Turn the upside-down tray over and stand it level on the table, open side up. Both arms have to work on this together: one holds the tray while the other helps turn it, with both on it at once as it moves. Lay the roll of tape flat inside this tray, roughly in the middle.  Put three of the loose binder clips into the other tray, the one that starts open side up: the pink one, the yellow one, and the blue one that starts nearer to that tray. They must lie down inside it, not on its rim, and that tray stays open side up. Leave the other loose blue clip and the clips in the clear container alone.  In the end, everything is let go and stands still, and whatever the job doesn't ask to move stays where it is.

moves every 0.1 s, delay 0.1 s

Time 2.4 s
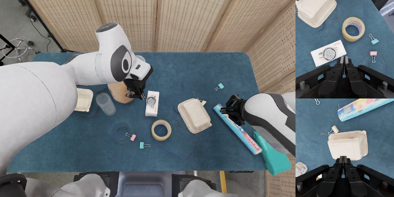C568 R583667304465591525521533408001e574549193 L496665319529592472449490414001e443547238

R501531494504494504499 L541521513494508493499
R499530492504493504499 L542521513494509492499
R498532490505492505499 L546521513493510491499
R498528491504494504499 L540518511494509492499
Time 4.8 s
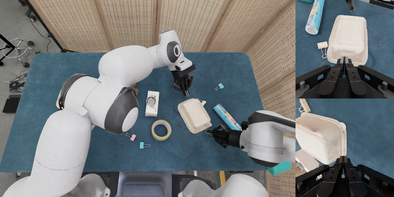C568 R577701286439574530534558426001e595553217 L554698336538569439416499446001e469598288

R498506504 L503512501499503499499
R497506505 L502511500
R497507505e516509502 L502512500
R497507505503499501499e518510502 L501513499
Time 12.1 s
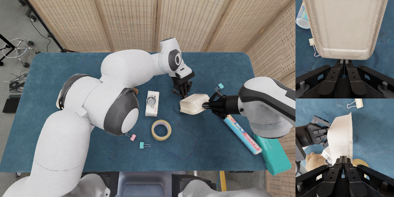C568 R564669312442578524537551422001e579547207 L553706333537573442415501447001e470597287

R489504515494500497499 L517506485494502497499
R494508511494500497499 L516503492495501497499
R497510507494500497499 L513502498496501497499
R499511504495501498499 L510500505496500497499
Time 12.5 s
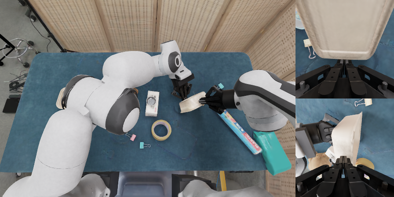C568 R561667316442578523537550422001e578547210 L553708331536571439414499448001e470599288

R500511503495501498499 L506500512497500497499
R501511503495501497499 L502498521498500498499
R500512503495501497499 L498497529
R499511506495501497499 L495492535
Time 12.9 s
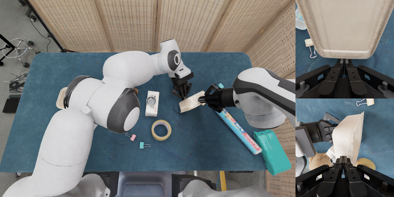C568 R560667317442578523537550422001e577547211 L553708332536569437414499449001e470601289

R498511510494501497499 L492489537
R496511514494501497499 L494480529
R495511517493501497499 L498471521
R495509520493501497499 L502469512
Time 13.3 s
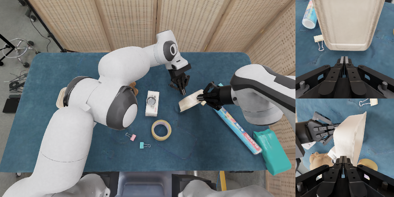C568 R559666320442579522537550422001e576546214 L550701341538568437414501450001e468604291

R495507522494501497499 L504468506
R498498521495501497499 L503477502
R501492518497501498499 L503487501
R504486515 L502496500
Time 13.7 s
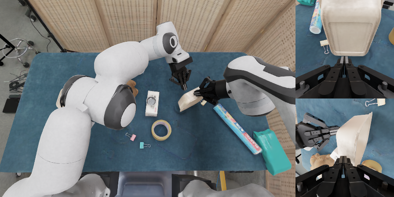C568 R556667326443580520539547421001e573546220 L550692343538568437414502450001e467602290

R505482513 L502502499
R506481511499502500499 L502504499
R506483509 L502504499
R506484506 L502503499
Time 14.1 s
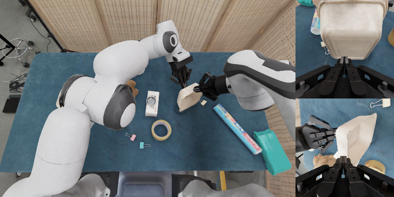C568 R555664329443580520538547420001e572546222 L550691344538568437414501450001e467601290

R506484505499501499499 L502503499
R506486503 L502503500
R506486503503500501499 L501503501
R505485503506500503499 L501502501
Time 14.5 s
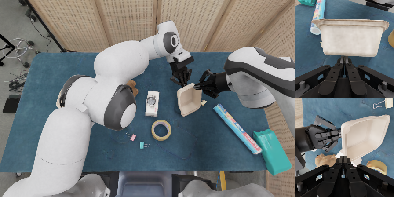C568 R555662331443580521538548421001e572546222 L550691343537568437414500449001e467601290

R505486502506500503499 L500502502
R505486502506501503499 L500501503
R505487501504501502499 L500501503
R505487500504501502499 L501501502
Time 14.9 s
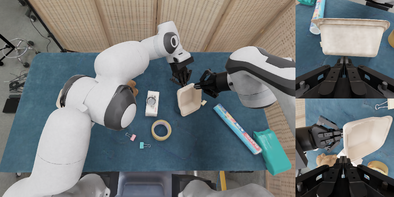C568 R555661332443579523538550422001e572546222 L550692343537568437414499449001e467602290

R505487500504501502499 L501500502
R505487500504501502499 L502500502
R504488500503501502499 L502500502
R503491499 L501500502
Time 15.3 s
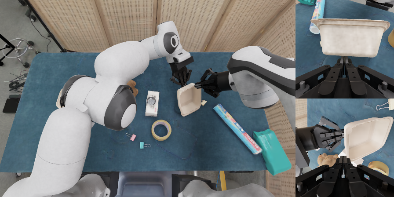C568 R556660332442578524537552423001e572546220 L550692343537568437414499449001e467602290

R501496498
R500501497
R500504497
R500504498
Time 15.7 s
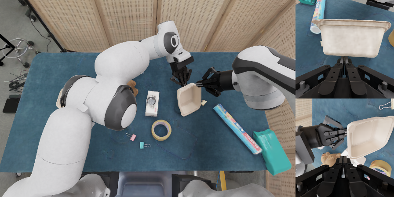C568 R556657332440576526535554423001e574546218 L550692343537569437414499449001e467602290

R501503500
R501502501
R501502501
R501502501
R501502501
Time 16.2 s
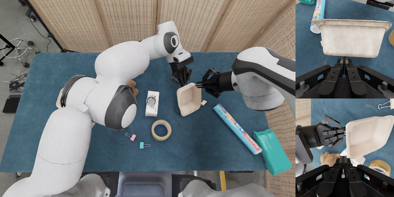C568 R556658332441576526535554423001e574546218 L551692343537569437414499449001e467602290

hold
hold
hold
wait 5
R499510502501499500540
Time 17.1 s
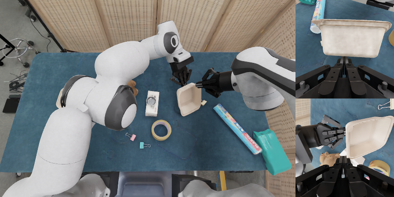C568 R556658332441576526536553424001e574546218 L551692343537569437414499449001e467602290

R496518503503498501540
R494526504505497502540
R492532504506497503540
R492534508505498502529
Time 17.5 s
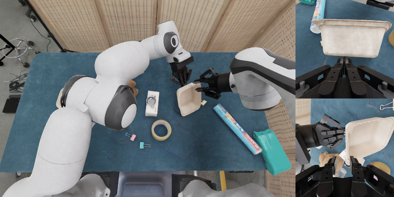C568 R555661332440575526537556426033e572546221 L551692343537569437414499449001e467602290

R492533513503499501516
R491531518
R491529523
R492524523
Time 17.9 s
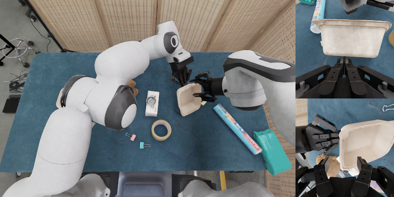C568 R553671333439574528538558428056e566547231 L551692343537569437414499449001e467602290

R493521522
R495513517501500502489
R495506513501500502489
R496500509502500503490
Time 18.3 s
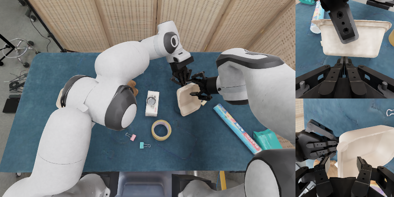C568 R552678337440576526539556427050e559549240 L551692343537569437414499449001e467602290

R496496507503500504500
R495495506503501504500
R496495506503501504500
R498496505502501503500
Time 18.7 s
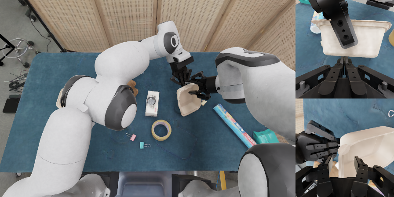C568 R551678338439575527539557428045e558550242 L551692343537569437414500449001e467602290

R499498503
hold
hold
R501502500500500499460
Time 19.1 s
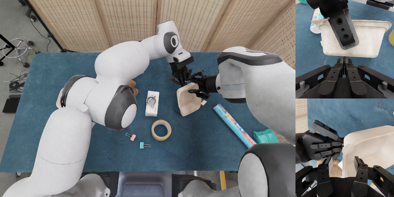C568 R550677339438573528537559428045e558550242 L551692343537569437414500449001e467602290

R500502500500500499460
R500501500500499499460
R500500500500500500472
R500500500500500500487
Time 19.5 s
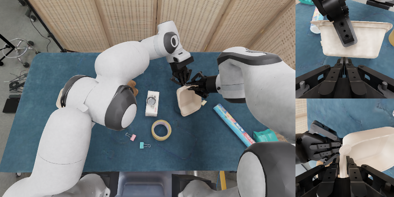C568 R551677339438573528537559428011e557550243 L550692344537569438414500449001e467602290

R498498501500500500491 L501499497
R498498501500500500491 L502500496
R499499500500500500491 L501500497
L501500497
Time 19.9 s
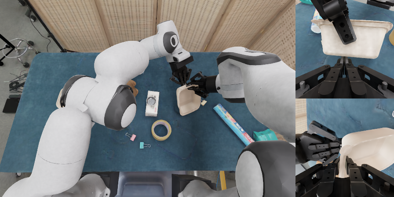C568 R551677339438573528537559428009e557550243 L550692344537569438414500448001e467602290

L501500497
L501500497
L501500497
R497498500496500498491 L502496492
R495497501492500496491 L503492487
R493496502485500493491 L501491486
R490495504481500491491 L499490488
R488499506478501488491 L493490497
R487505507477501487491 L487492505
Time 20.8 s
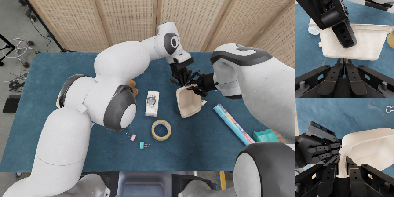C568 R549677339442580517541546422009e556550243 L550691341536568437414499449001e467600290

R487513504477501487491 L476494515
R491521500477500487491 L465495523
R496525497479500488491 L460495526
R501526495480500488491 L454491527
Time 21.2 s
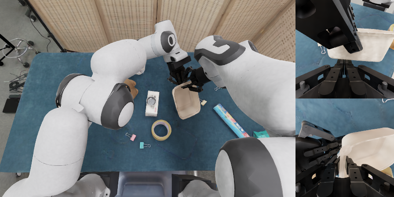C568 R543678340451587501544526414009e550552247 L546691343537568436414499449001e465599290

R503525494480500488491 L451488526
R502524494480501488491 L449486524
R503517496485501491491 L460488518
R503519496486501490491 L459487514
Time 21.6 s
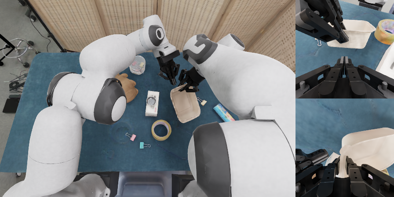C568 R541684338458590485546507412009e543557254 L534688349539566436415500448001e459598292

R503521494485500490491 L456486510502501502499
R502523491482500489491 L449484508502501502499
R504518494486500491491 L457488506502501503499
R505522494485500490491e489522524 L454485499503501503499
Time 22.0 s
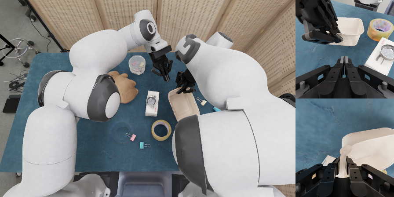C568 R539689337464590474547493412009e538562259 L524684352540566436415501448001e455595292

R505526493484501489491 L454483492503501503499
R505528491482501489491 L451481487503501503499
R506528494483501490491 L449478481503501503499
R509527497484501490491 L448477476503500503499
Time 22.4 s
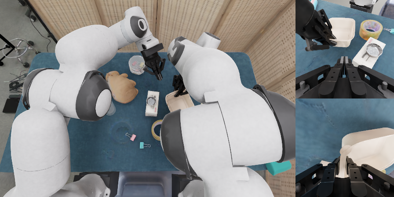C568 R537695334471588462546478414009e533568264 L515679350540565436415501448001e451588290

R511525499485501490491 L448477472503500503499
R512517501488501492491 L459484477503500504499
R512513501492501494491 L463489473504498505540
R512509501495501496491 L466493469505496506540
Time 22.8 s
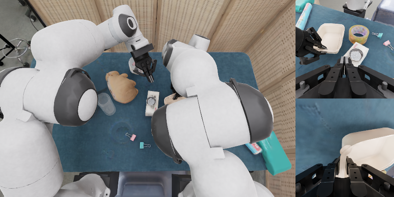C568 R537702333476584452544465417009e529576270 L504673343540565435415500448001e446577283

R511506500496501497491 L466496466506495506540
R511506500497501497491 L468499459507493506540
R511507500498501497491 L470501455508490507540
R511508500498501497491 L473502452509488507540
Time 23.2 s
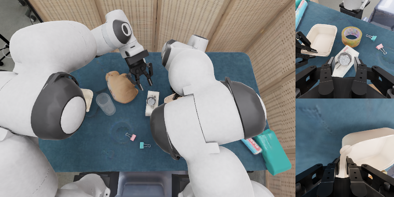C568 R537704334477584450544463418009e529578272 L498672334539568438417497445046e444567275

R511508500498500497491 L480501463508490506529
R511508499498500497491 L482501463508488505516
R511507499498501497491 L484502463508487506500
R511507499498501497491 L485505460508485507500
